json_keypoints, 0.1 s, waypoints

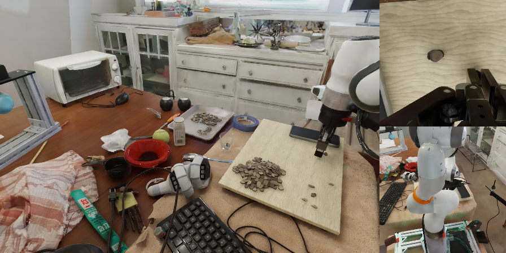R 333 -167 66, 2 -2 -100, 9 100 -2, 9. Camera 382 535 501, 46 -73 -51, -85 -53 0
{"arm": {"points": [330.9, -164.6, 186.2, 331.4, -181.6, 66.5, 334.1, -152.7, 65.9]}}

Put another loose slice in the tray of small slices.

{"arm": {"points": [386.2, -166.1, 221.1, 385.1, -176.8, 101.2, 387.1, -156.9, 101.0]}}
